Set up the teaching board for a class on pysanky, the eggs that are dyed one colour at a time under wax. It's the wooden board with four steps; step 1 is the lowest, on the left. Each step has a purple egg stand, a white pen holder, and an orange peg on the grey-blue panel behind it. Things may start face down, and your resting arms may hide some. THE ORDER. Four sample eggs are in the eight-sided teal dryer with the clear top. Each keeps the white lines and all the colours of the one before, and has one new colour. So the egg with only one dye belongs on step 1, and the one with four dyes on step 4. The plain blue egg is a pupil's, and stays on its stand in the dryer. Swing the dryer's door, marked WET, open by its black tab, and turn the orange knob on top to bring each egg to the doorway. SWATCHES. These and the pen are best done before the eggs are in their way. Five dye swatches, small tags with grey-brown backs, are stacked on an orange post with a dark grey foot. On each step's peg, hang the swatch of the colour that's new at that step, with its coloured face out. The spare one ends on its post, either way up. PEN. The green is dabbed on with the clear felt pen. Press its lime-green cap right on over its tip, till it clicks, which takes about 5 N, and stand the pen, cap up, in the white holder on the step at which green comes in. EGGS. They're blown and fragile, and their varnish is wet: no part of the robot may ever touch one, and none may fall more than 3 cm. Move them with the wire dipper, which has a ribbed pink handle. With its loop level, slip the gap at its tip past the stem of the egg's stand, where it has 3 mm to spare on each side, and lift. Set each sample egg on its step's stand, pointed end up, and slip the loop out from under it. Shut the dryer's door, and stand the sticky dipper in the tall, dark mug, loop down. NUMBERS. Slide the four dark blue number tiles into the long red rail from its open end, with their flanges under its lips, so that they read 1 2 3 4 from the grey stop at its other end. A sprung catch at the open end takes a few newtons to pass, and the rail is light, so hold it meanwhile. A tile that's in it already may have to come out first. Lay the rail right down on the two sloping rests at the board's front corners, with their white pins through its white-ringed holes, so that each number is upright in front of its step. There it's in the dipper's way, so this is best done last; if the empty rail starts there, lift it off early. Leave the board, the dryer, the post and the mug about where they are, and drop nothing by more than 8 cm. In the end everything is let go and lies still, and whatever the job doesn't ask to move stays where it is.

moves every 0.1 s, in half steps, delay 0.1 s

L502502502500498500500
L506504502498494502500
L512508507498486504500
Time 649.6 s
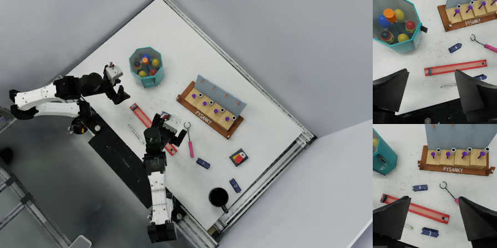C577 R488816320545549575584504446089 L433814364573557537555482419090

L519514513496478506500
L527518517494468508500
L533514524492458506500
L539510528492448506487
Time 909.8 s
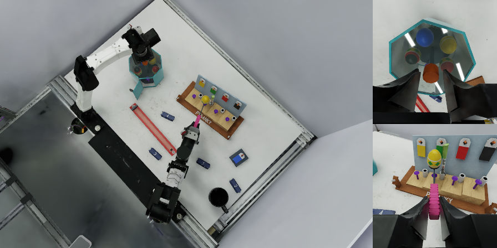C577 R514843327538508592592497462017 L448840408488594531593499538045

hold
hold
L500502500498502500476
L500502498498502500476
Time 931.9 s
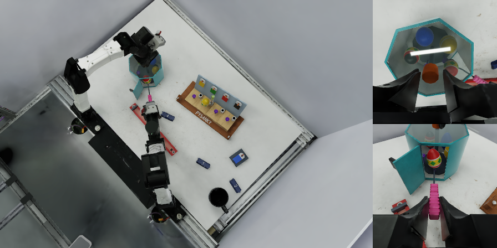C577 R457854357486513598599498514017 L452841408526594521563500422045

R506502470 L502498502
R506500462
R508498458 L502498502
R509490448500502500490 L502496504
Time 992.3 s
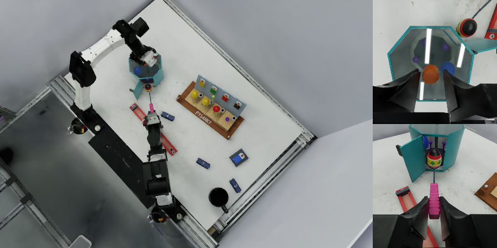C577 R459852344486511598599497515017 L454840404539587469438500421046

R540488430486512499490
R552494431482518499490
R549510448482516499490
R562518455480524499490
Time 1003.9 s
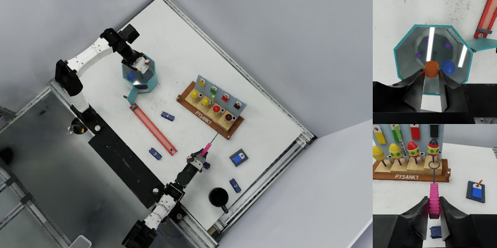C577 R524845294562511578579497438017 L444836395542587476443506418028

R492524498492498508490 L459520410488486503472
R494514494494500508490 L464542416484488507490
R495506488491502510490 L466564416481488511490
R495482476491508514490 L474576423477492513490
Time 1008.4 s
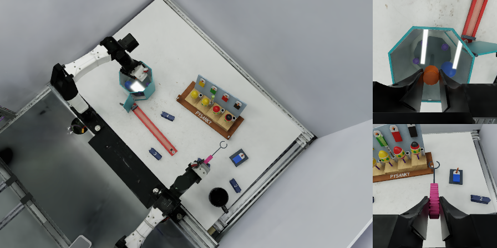C577 R523827279572529564566503425017 L443840386541587470442499419029

L498500498500498500471
L498498498
L498496498
L498492498
L498488498
L498486498
L498484498
L498484498
L498484498
L498484498
L498484498
L498484498
L498484498
L498486498
L500486498
L500486498
L500486498
L500486498
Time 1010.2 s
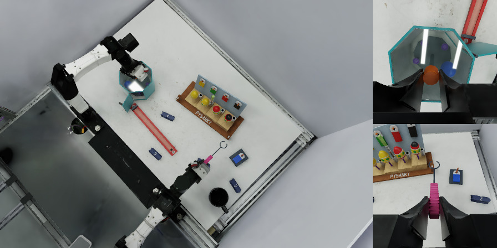C577 R523827279572529564566503425017 L443840386539587471442499419029

L502488498
L506488498
L508488498
L508488500
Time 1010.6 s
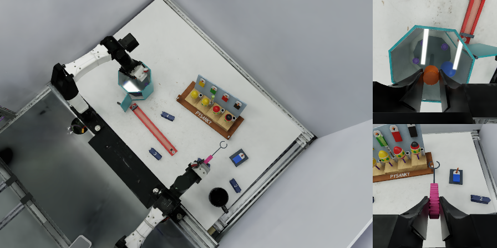C577 R523827279572529564566503425017 L442840386538588470442498418029

L508488500
L508490502
L510490503500500494490
L512490507500502494490
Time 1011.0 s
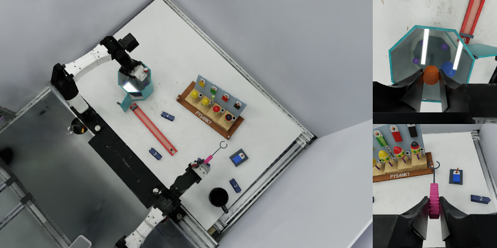C577 R523827279572529564566503425017 L441840386538588470443497418029

L513490511500502494490
L517490517502502492490
L523494525505502490490
L528496533505502490490
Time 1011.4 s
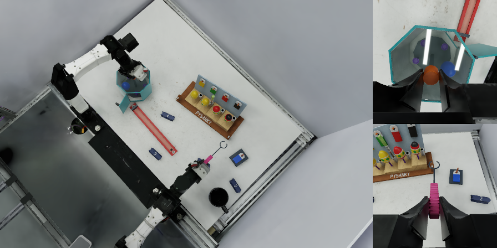C577 R523827279572529564566503425017 L440839385536588468443494418029

L534496542507504488490
L536496544507504488490
L534496544507504488490
L532496542507506488490
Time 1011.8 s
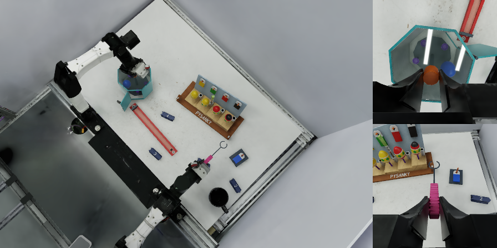C577 R523827279572529564566503425017 L442839388536588469445493417029

L532496540507508488490
L532496538507508488490
L532496536507508488490
L532494534507508488490
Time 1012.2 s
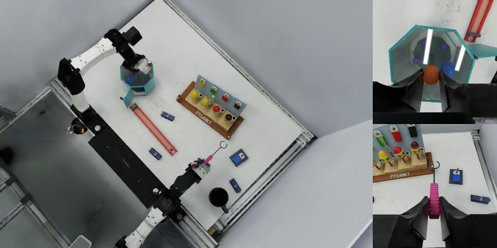C577 R523827279572529564566503425017 L445839393537588470445494416029

L534494534505508488490
L534494536505508488490
L534494536505508488490
L534494536507508488490
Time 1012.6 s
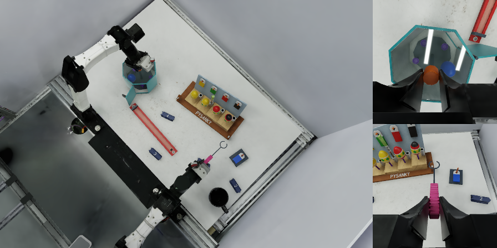C577 R523827279572529564566503425017 L448839397537588470445494416029

L536494534507508488490
L534494532507508488490
L531494530505508488490
L527494523505508488490
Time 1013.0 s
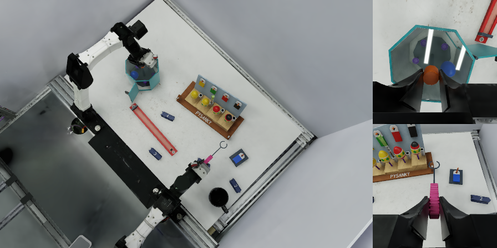C577 R523827279572529564566503425017 L451839400537588470445495416029

L523496521505508490490
L523498521505508490490
L521500519505508490490
L521502519505508490490
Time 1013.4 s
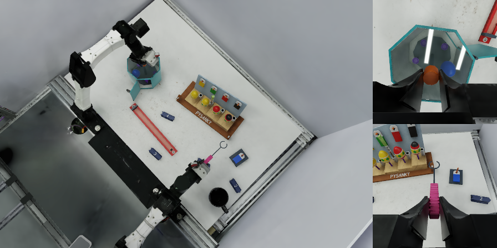C577 R523827279572529564566503425017 L453839402537588470445495417029

L519504515505508488490
L517506515505508488490
L515506513505508490490
L515508513505508490490
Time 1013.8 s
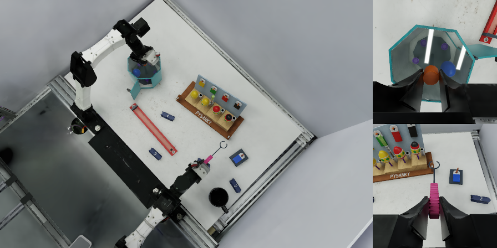C577 R523827279572529564566503425017 L453839403537588470445495417029

L515506513505506490490
L515506513505506490490
L515506513505508490490
L515508513505508490490
L513506511505506490490
L514506509503504490490
L514506509502504492490
L512506505502502494490
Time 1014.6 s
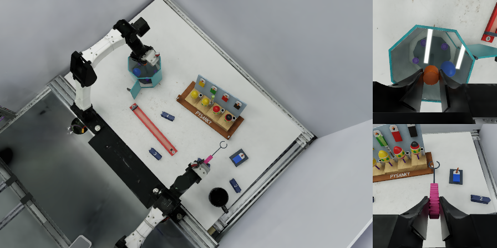C577 R523827279572529564566503425017 L453839404538588470443496418029

L508504500
L504502496
L502502492
L500502492
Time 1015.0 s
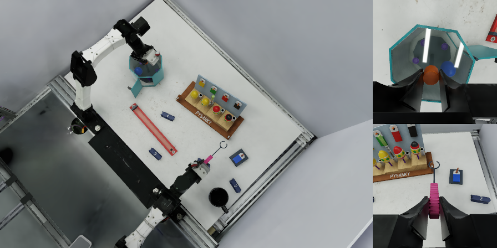C577 R523827279572529564566503425017 L455840405539587471443499418029

L500502494
R500496496498502502490 L498502496
R501492490 L498502496
R499482474494508508490 L498504496
R498466460491510512490 L498506496
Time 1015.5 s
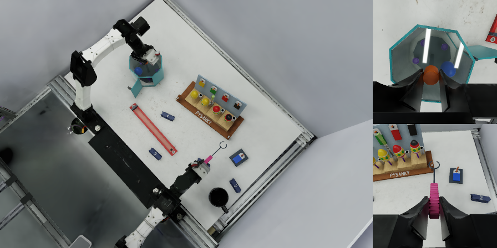C577 R523828279571530563566502425017 L455840405540587471443499418029

R497442440489516517490 L498508496
R496432428487518519490 L498508496
R491452441489512519490 L498508498
R485466441485510523490 L498510498
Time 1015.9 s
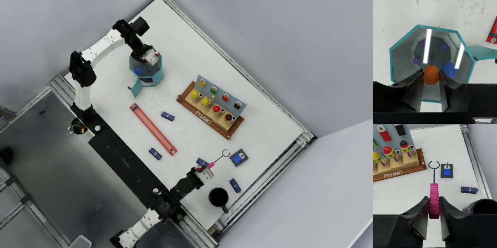C577 R525819271575537554557503418017 L455840405541587471443500418029

R479470437483510527490 L498512498
R479460435483512527490 L498514496
R480450431483512525490 L498514496
R476454429481510527490 L498516496
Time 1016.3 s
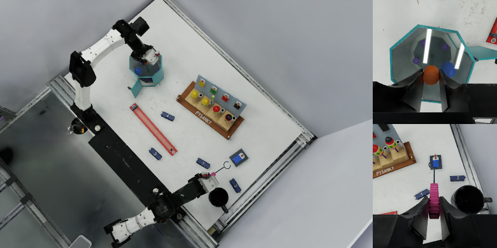C577 R525814262576548544549503413017 L455840405541587472444500417029

R474458431480510529490 L498516498
R472458430482508531490 L496518498
R467460434482508531490 L496518498
R467468446487504527490 L496518498
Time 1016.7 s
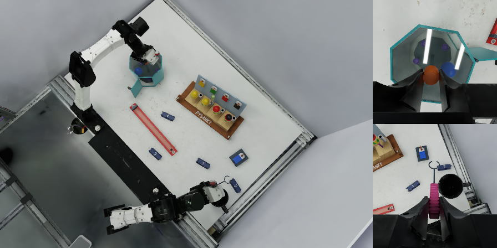C577 R525805248573562529536500407017 L455840405542586472444500417029

R466472454487502525490 L496520498498504504490
R464476456489502525490 L496520498498504506490
R468478460489502521490 L496520498498504506490
R472482468491502518490 L496520498498504506490
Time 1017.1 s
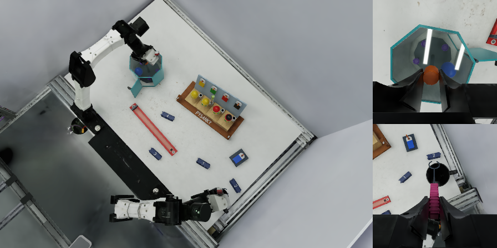C577 R524800239567572519529497404017 L455840405542586472444500417029

R471494486495496512490 L496518500498504506490
R474496497498496508490 L496518500498504506490
R478494503 L496518498498504504529
R484492505 L496518500498502504529
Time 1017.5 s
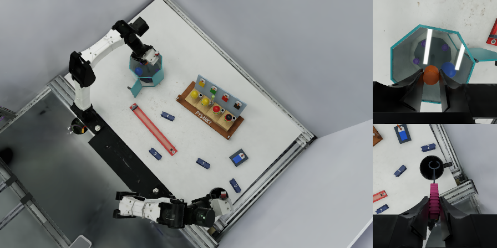C577 R523800235562577515528496404017 L455840405542586471444500417029

R486490505 L496518500498502506528
R488488505 L486520505501496512500
R488488505 L482520509501494514500
R488488505 L482520509501494514500
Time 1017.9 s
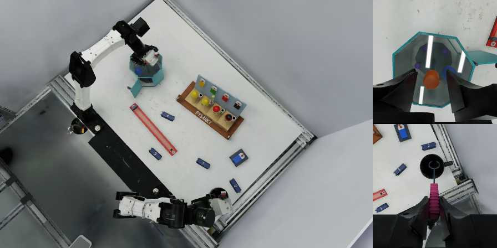C577 R522801235561578515529496404017 L457839403545584469441502420057

R490490505 L482518509501494514500
R492492506 L484512509501494512500
R494496504 L486502505500494508500
R496498502 L490490503498494502500
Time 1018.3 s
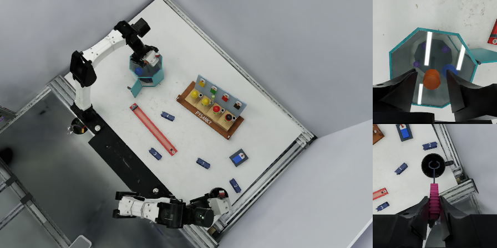C577 R521799235561578516530497405017 L456841404542586470441500419057

L492482504498494500500
L492472502496492498500
L494460500494492496500
L494446502494490492500
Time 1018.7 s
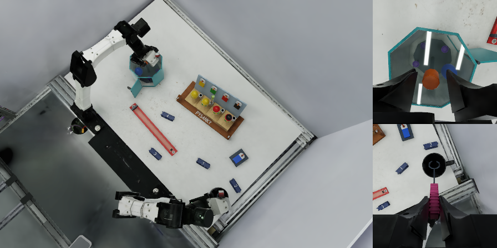C577 R521799236561578517530497405017 L456841404541586469441499419057

L498434506493490488500
L496432498491490486500
L495430490489490485500
L487440475489490487500
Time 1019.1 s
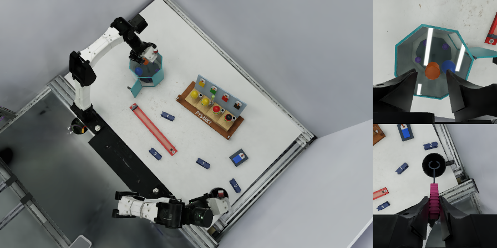C577 R521799236561577517530497405017 L455836406544585470444500417057

L480440465491490488500
L469442448495490490500
L455444434498490492500
L448452425502492494500
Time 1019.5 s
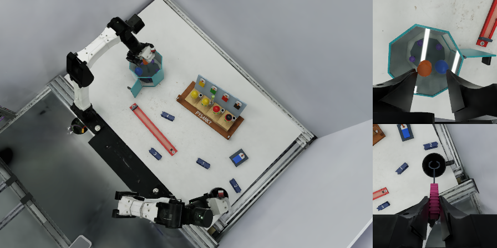C577 R521799236561577517530497405017 L451833402545583468447496416057

L448462423506492496500
L465472446506494496500
L469484450510494499478
L466494454510494501478
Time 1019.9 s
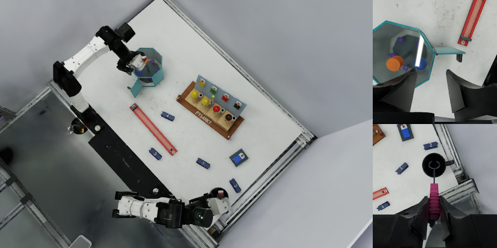C577 R521799236561577517530497405017 L442830390544584468449494414055

L472498465510494501484
L476498469512494499483
L483502477512494497484
L485508481510494499487
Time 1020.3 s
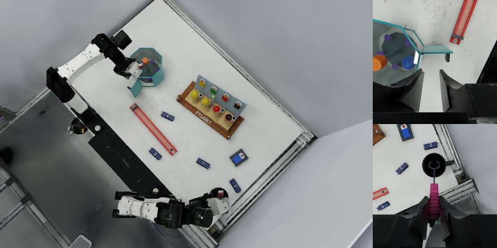C577 R521799236561577517530497405017 L437833383542586470450494414026

L491508489508496496487
L498508498510496495488
L498512498508496494492
L502504500508496494500
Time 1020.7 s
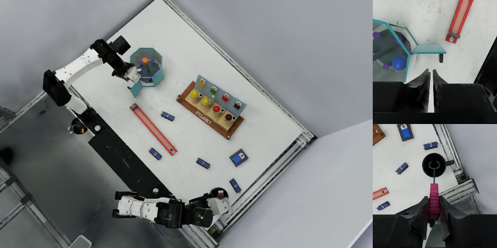C577 R521799236561577517530497405017 L434837380540587470450493413007

L506498504508496492493
L508496506509498490493
L506500504508498492500
L506500504508498492500
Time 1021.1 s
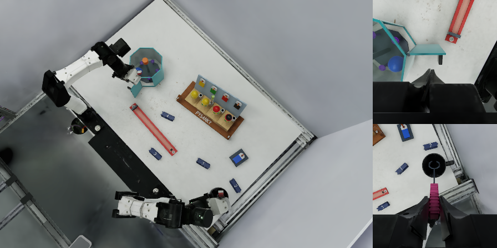C577 R521799236561577517530497405017 L433840379540587471451494413000

L508498506508498492500
L508496506508498492500
L508492506508498492500
L508488504506498492500
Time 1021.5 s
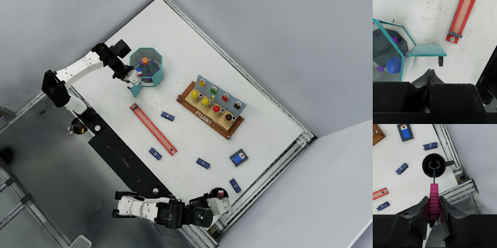C577 R521799236561577517530497405017 L433842379540587471451494413000

L506486504506498492500
L506484502506498492500
L506484502506498492500
L506484502506498492500
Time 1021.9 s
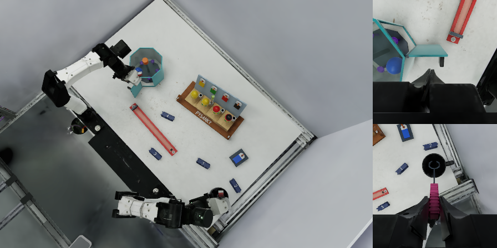C577 R521799236561577517530497405017 L434843380540587472451495413000

L504484502504498494500
L504490502
hold
hold
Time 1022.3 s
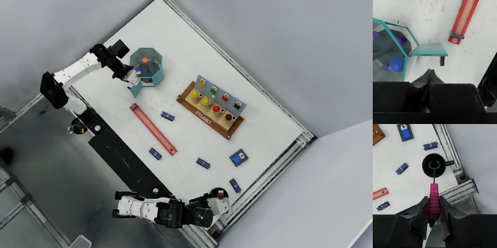C577 R521799236561577517530497405017 L434841380543587474451498413000

hold
R502502500 L502504502
R504504500 L502508502
R508512502500500504490 L504516502502500500500
R512518503500500506490 L504526502
